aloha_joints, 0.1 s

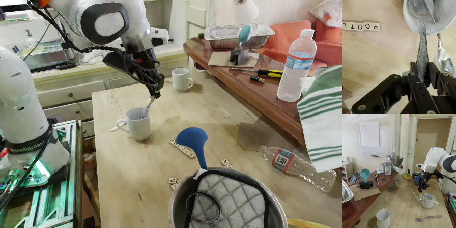R joints 28 -28 -31 -164 -22 150 -7, 393 19 155, 19 5 -98, -39 92 -3, 23. Camera 254 -590 496, 25 78 -57, 94 -33 -5
[0.492, -0.491, -0.545, -2.857, -0.386, 2.612, -0.119, 0.26]

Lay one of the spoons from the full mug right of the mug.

[0.464, -0.515, -0.516, -2.877, -0.406, 2.620, -0.087, 0.00]
